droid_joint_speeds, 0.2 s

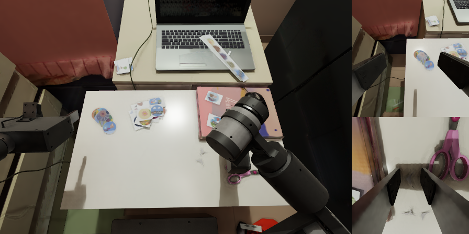R joints 155 -106 46 54 30 -118 -41, 445 -230 22, -1 -16 -99, -100 5 1, 31. L joints -126 -90 142 -119 6 115 -50, 516 263 164, 67 1 -74, 2 -100 0, 86. Camera 313 -39 599, 41 -3 -91, -2 -100 2

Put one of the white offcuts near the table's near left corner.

[-0.01, 0.06, -0.13, 0.05, 0.14, 0.05, 0.07, 0.65, 0.00, 0.00, 0.00, 0.00, 0.00, 0.00, 0.00, 0.00]
